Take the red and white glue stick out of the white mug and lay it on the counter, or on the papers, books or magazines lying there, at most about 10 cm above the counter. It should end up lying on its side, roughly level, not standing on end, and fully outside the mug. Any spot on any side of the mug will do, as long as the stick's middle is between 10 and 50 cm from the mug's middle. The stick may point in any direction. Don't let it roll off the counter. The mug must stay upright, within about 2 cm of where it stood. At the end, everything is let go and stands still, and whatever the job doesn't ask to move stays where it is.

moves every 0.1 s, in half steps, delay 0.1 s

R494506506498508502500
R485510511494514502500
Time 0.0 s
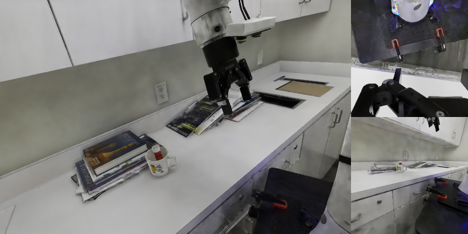C526 R531555353525594477428502431088e604479294

R471524526488532505500
R454534538482546507500
R441542551475560509500
R433544560473568509500
R426544566471572508500
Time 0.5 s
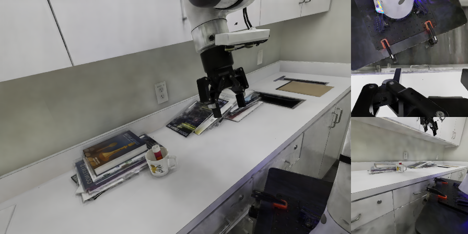C526 R525562359513592463413492451088e598476300

R424542568471572508500
R422542568469572508500
R422540568470572506500
R422540570470572506500
R424542572472572506500
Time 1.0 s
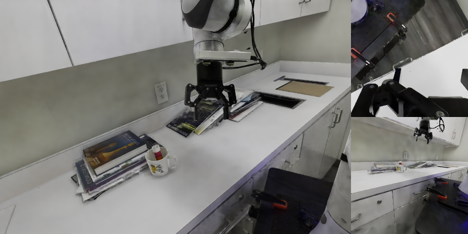C526 R513571368489585448402481490088e587473310

R424542572472572506500
R426542572471572508500
R428542572469572508500
R428542572469572508500
R430544572470572506500
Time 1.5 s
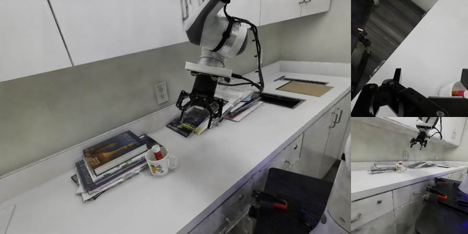C526 R500580380459574446410477536088e578473322

R430546570470572506500
R432548570470572506500
R434548568469572508500
R436550567469572508500
R436550565469572508500
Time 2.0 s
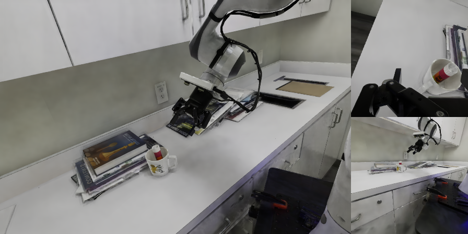C526 R485589393430560461440482578088e569476331

R438550563472568506500
R437548559472566506500
R441542549474558505500
R450538541476550505500
R460528532482538503500
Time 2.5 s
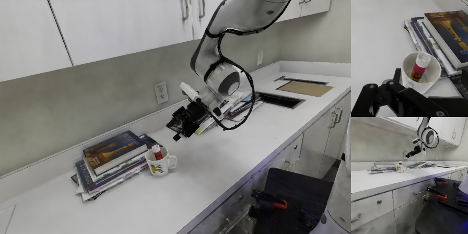C526 R476597403416551481473492596088e563479337

R471520526486530503500
R479510521490520501500
R485502515492514500500
R489498511494508500500
R489496509496506498500
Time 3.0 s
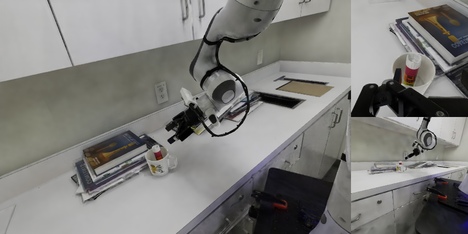C526 R473600406413549489486498599088e559480339

R490496507496506498500
R490498507
R490498505
R492498502
hold
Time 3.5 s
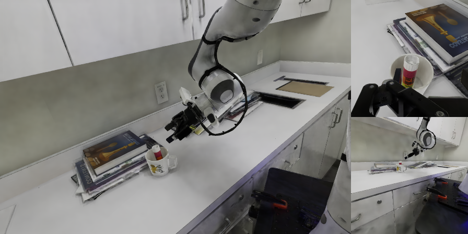C526 R471600407414549491489499599088e559480339

hold
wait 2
R505502490
R507502482498502500500
R500518464490508499500
R495532446484512497500
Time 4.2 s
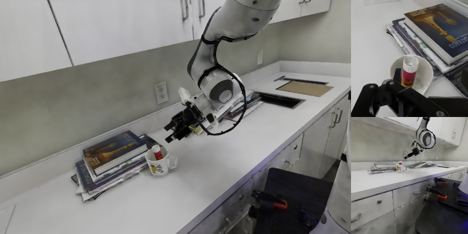C526 R471600407413549492491501600088e558480339

R475546445484512497485
R460554454486508497485
R456548470492504498476
R457544484496502498486
R466530498500500500485
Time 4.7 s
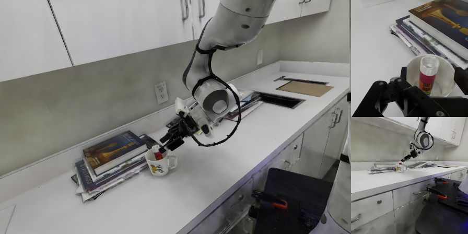C526 R465607399414550492497509600069e555481339

R476520505502500500493
R488512507504500500484
R494506508504498500488
R498502504504498500489
hold
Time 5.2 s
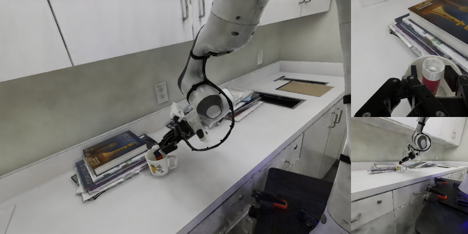C526 R461611399414550493498511599045e551484341

hold
hold
hold
hold
hold
hold
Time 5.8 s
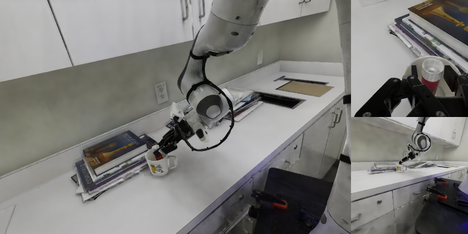C526 R461611399414550493497510599045e551484341

R500500500502500500460
R500500500500500500460
R500500500500500500460
R500500500500500500467
R500500500500500500470
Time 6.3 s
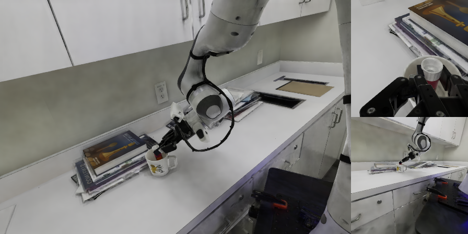C526 R461611399414550493497509600029e551484341

R500500500500500500471
R500500500500500500471
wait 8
R500480500
R500460500
R500412500
R502364496
R504348492
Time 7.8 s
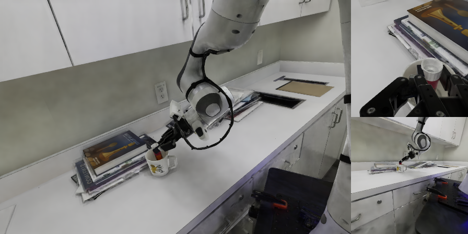C526 R461605400414550493496508600029e554482339

R507350488
R511396483
R517444477
R519480475494500498490
R517498477492500498490
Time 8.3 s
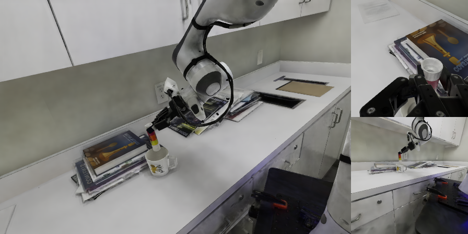C526 R459587402413549494497506600029e563477331

R515500479492500498490
R511494485
R507488490
R504486494
R502490498
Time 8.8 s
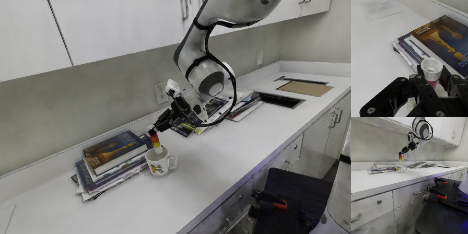C526 R461587399414550493497509600029e564476330

R500496500
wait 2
R498504502
R498504502
R498504502
R498502502
R498502502
R498502502
R498502502
R510504505504496492490
R520504505507494486490
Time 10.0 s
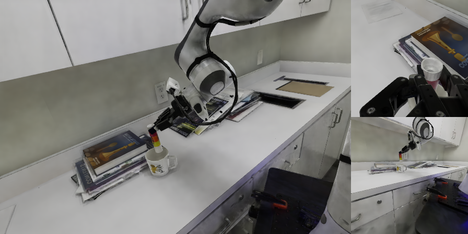C526 R462586399414550493497509600029e565476329

R543504510512488471490
R563502517518486459490
R583498525523482449490
R595494527527482445490
R605498528529480444490
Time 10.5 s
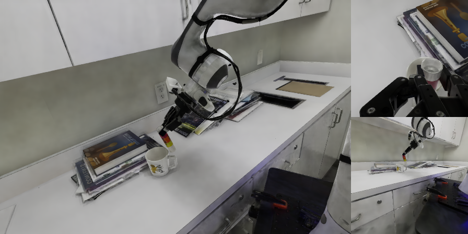C526 R474591400432572487485502599029e568475327

R611504526529480442490
R619514523529480442490
R621520521529478442490
R621528521529478442490
R619534521529476444490
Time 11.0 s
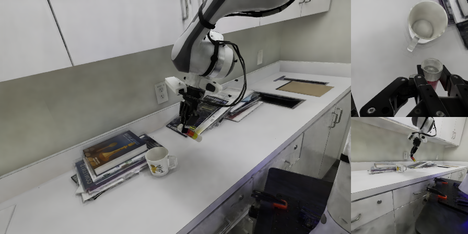C526 R494595405464593492470496595029e572474324

R619542519529476444490
R619550519529476444490
R617560518529476444490
R613572520527474445490
R607594522527474447490
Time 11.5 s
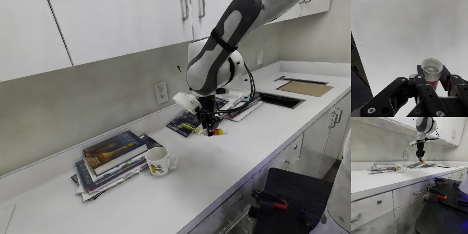C526 R519605409505600507453496588029e572474325

R601614524525474449490
R575622518518480465490
R549622515509486478490
R519602511502492492490
R505580512
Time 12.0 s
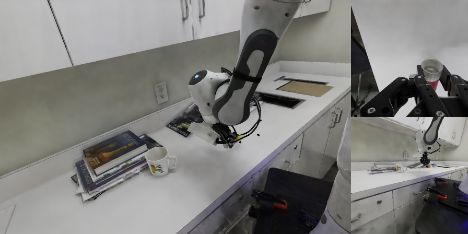C526 R539626411532592521442501581029e565478335

R491554516
R485534517
R483518517502496504490
R483508515502496504490
R483504513502496504490
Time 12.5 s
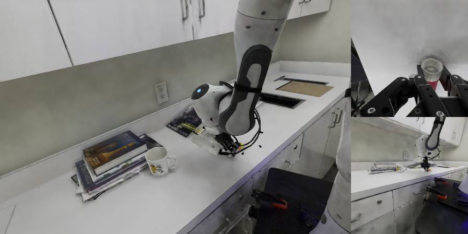C526 R540634411533592521442502581029e561481342

R483502511502496506490
R483502509502496506490
R483502509502496504490
R488502507
R492502506
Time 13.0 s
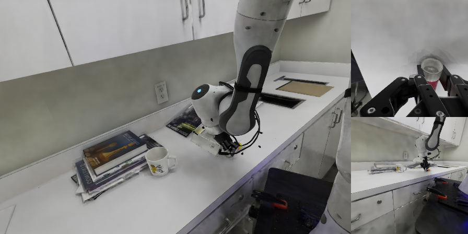C526 R539634412531592522441501581029e561481342

R494502502
hold
hold
hold
hold
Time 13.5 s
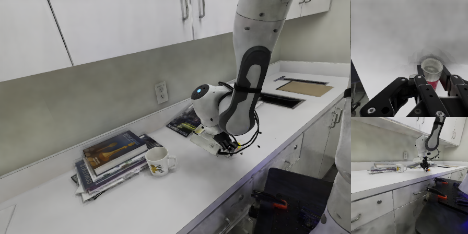C526 R538634413531592523440500580029e560481343

hold
R500500498500502500514
R502500498500502500513
R502500498500500500513
R502500498500500500507
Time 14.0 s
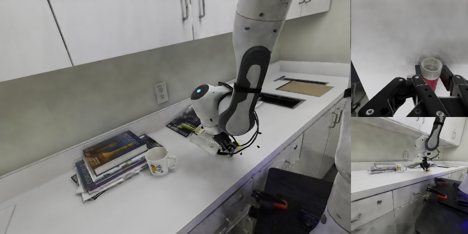C526 R537634413531592523441500580038e560481343

hold
hold
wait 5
R498484496498500500522
R496468494498500500522
R489424489498500500535
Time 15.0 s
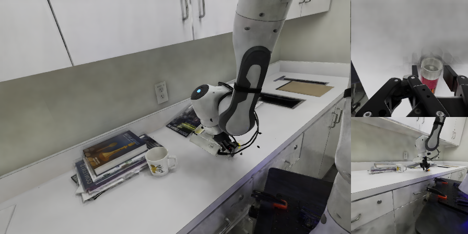C526 R537634413530592523441500581053e562480341

R483384483498500500526
R483368479498498500525
R485370475498498500516
R496410472498496498507
R502448470
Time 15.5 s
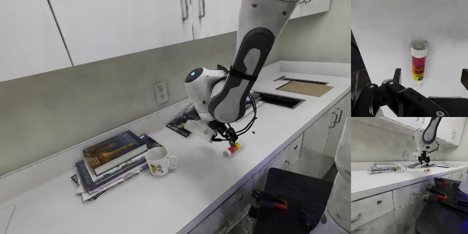C526 R533616414530592524442498581088e567476332

R504478472494496498500
R503492474492498498500
R501494480492498498500
R501492482494498500500
R499490488
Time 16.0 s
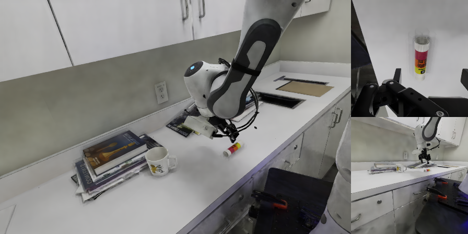C526 R534614411531592523441499581088e570475328

R500490492
R502492494
R502496498
hold
hold
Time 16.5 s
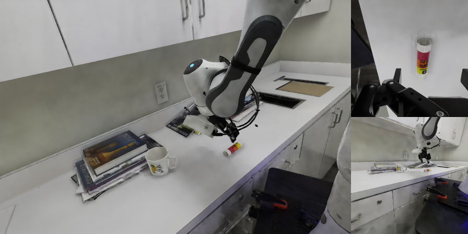C526 R534613410530593523441500581088e570475326

hold
hold
hold
hold
hold
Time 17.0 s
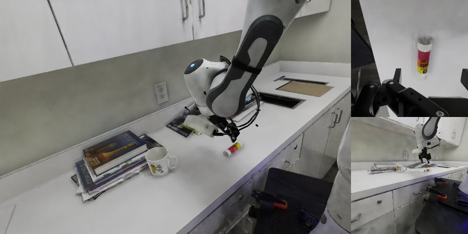C526 R534613410530593522441500581088e571474326

hold
hold
hold
hold
hold
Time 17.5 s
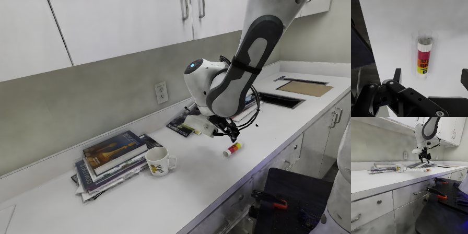C526 R534613410530593522441500581088e571474326

hold
hold
hold
hold
hold
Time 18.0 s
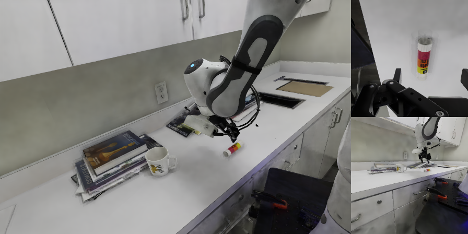C526 R534613410530593522441500581088e571474326

done
